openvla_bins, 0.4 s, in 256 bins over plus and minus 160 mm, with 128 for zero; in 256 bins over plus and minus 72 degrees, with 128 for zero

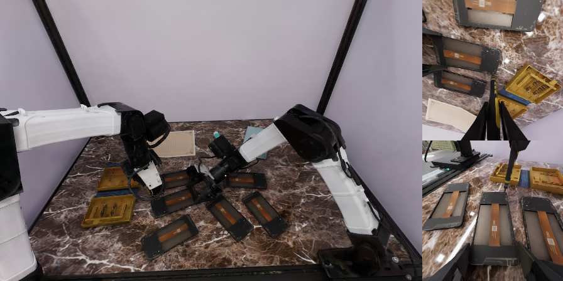R -62 185 736, -78 62 3, -42 -57 71, 73. L -204 128 662, -2 75 66, -80 39 -47, 15. Camera 622, -1 -78 -63

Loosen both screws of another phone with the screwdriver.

128 128 128 128 128 128 167 128 130 129 128 128 128 0
